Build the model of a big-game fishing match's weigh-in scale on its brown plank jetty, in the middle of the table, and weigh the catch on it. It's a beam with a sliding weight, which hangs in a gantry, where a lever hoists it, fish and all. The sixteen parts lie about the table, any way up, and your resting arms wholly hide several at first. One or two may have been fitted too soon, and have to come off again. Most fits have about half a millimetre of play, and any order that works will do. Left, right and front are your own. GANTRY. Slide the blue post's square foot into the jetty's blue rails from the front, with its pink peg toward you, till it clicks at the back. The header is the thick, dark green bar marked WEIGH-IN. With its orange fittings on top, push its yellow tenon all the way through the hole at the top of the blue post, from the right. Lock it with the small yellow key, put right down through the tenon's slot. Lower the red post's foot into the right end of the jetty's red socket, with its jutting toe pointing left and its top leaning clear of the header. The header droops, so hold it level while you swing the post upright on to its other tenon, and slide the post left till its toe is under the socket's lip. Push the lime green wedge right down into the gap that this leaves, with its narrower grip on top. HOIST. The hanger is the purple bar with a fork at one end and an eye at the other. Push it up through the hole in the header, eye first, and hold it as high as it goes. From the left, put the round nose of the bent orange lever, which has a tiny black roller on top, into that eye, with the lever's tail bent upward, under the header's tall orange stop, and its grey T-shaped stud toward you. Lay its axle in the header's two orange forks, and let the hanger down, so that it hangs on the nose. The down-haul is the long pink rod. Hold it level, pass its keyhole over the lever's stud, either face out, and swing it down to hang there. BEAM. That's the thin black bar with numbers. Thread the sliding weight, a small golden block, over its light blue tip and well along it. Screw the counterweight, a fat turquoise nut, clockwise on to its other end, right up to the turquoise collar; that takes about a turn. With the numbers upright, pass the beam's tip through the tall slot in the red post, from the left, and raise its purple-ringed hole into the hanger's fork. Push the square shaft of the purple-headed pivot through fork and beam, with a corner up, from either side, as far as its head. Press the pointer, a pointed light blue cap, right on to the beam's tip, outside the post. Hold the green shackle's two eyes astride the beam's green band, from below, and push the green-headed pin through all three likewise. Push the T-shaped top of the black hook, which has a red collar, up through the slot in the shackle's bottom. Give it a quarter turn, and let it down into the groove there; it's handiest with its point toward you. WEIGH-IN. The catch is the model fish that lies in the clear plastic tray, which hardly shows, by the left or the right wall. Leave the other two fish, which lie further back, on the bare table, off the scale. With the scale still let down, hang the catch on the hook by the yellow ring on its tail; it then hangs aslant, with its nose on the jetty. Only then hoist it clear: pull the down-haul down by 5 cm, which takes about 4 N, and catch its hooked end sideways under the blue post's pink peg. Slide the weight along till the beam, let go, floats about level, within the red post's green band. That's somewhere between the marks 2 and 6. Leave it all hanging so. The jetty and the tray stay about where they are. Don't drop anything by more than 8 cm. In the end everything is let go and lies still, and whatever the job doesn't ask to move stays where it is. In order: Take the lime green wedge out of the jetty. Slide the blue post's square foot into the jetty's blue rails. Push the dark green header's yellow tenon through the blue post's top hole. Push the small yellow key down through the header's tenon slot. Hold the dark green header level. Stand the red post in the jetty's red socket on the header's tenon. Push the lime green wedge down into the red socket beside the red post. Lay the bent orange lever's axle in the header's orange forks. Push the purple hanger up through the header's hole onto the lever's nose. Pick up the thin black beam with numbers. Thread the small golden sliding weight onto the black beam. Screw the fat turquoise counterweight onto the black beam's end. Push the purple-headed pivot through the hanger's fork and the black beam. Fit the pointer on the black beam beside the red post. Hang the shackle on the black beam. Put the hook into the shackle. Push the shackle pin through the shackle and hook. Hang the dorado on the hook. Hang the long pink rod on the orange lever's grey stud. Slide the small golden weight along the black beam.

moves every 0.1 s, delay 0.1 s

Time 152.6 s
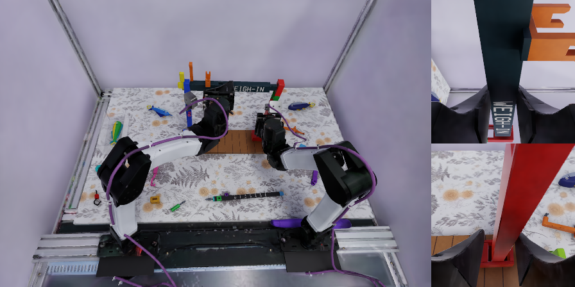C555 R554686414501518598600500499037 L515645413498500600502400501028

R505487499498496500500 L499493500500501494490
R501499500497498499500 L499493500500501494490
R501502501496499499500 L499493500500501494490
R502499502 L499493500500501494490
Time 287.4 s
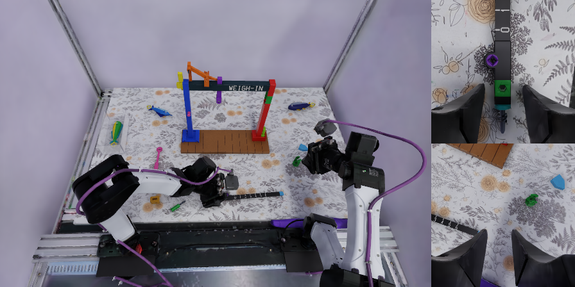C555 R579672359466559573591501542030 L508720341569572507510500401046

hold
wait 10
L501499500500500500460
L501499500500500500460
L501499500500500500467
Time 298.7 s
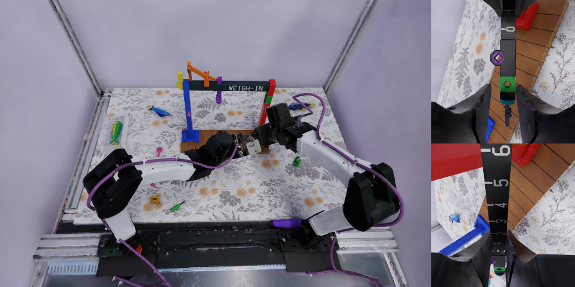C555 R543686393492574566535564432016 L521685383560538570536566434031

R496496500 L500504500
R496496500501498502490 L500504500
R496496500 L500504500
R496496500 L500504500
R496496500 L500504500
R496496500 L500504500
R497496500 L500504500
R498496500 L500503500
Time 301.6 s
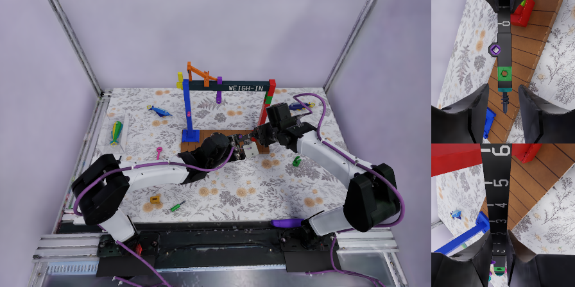C555 R542685393489574567535566433016 L517681377561540569533566432049

L457518475487496515500
L453525475484495518500
L461524480486496516500
L458521479485496516500
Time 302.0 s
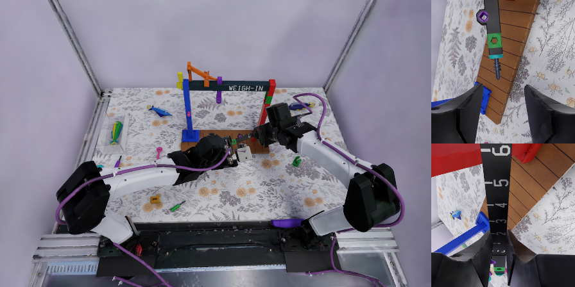C555 R542685393490574567535566433016 L507685370553556564525561425049

L457516480485495516500
L465508485488495512500
L462507483487495513500
L458510480485495515500
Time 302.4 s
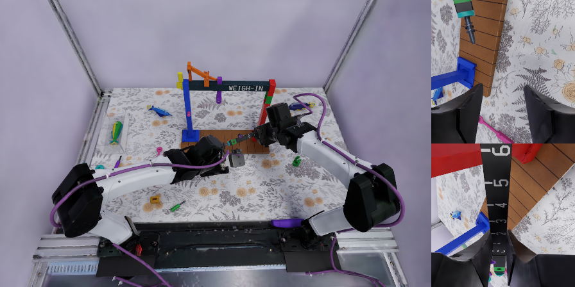C555 R542685393490574567535566433016 L499689365542570557519555419049

L464509483488496512500
L460510481486496513500
L458512477485496514500
L466508481487496511500
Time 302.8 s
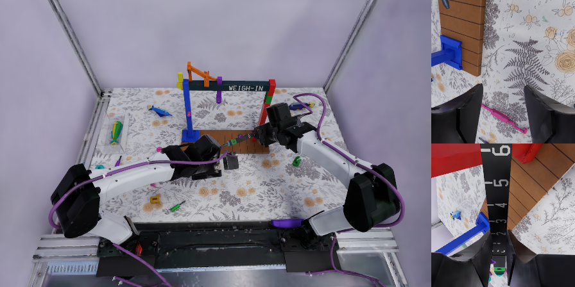C555 R542685393490574567535566433016 L490692361530582549514547413049

L462509479486496513500
L459511476484496515500
L466509480487497512500
L462512477485496514500
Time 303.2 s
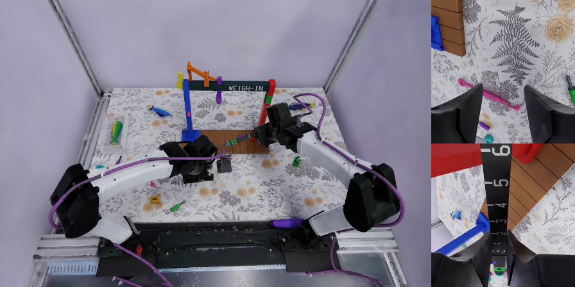C555 R542685393490574567535566433016 L481694357518590540511539408049

L459515475483497516500
L465512479486497514500
L461514477484497516500
L458515474482497518500
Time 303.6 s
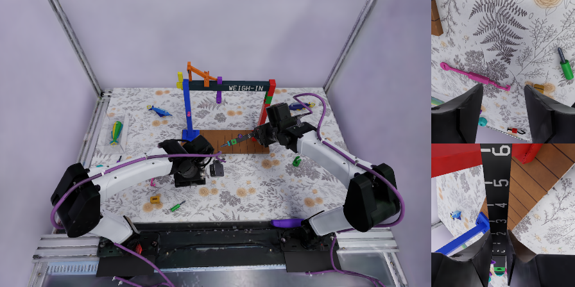C555 R542685393490574567535566433016 L474697352507595530509530405049

L452517471480496521500
L449518469479497522500
L459513473482498517500
L460512473483498516500
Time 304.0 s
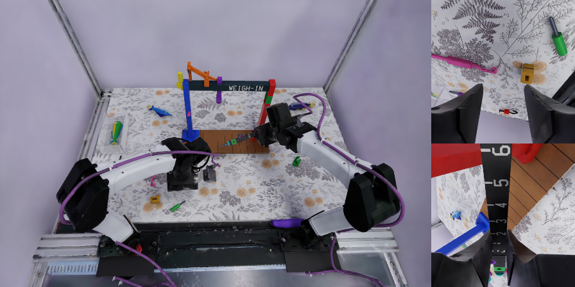C555 R542685393490574567535566433016 L465700348492598517509518402049

L461513473484499516500
L461515472483499516500
L463514473484499515500
L469514477487499512500
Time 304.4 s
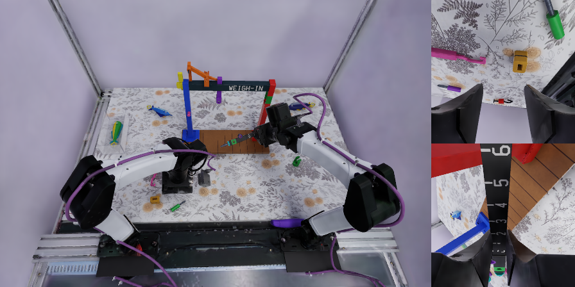C555 R542685393490574567535566433016 L459703344483598508509509401049

L474513480490499509500
L477513482491500508500
L479513485492500507500
L482513487493499506500
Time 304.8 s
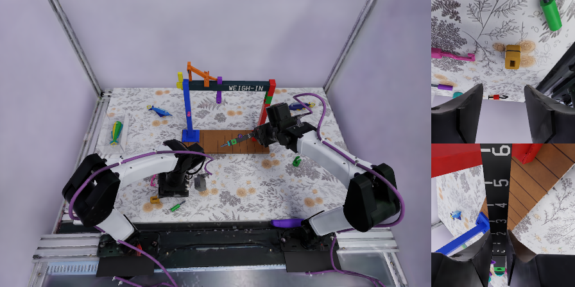C555 R542685393490574567535566433016 L456705342479598503509506401049

L483514488494499505500
L483513488494499505500
L484510488495500504500
L485507489495500504500
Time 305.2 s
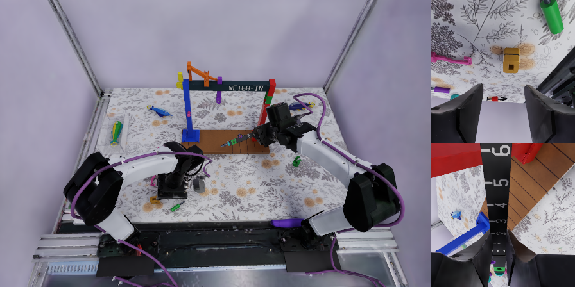C555 R542685393490574567535566433016 L455708342478598503509505401049

L486506489495500504500
L486504489495500504500
L486504488495499505500
L486504488494499505500
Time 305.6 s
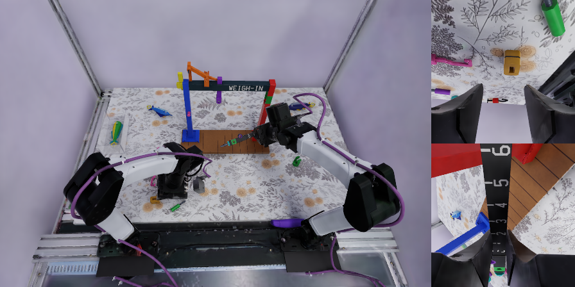C555 R542685393490574567535566433016 L454709342478598503509505401049

L487503489495499504500
L490501492496500503500
L493500493497500503500
L497499495
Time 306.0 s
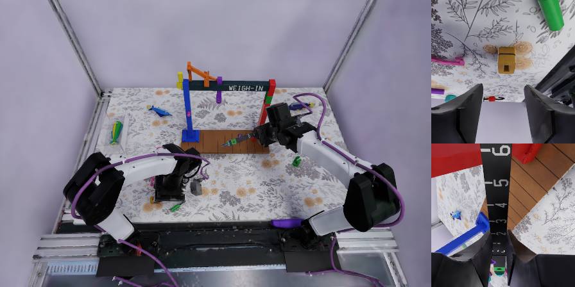C555 R542685393490574567535566433016 L451710340475597499510502400049

L499499497
hold
hold
hold
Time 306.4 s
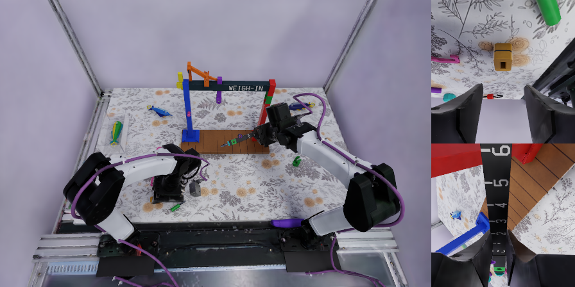C555 R542685393490574567535566433016 L451709339474597498510501400049

hold
L500507500
L498513501
L497519501
L499520503
L501518506502500497500
